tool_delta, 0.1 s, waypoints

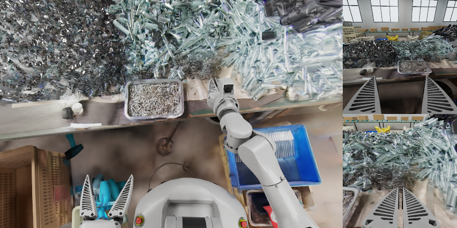R 163 753 380, -5 58 81, 100 0 6, 8. L -200 612 -14, -1 36 93, 100 1 0, 119. Camera 796, -2 95 30, 100 2 0

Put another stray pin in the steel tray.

R491520505497500504502
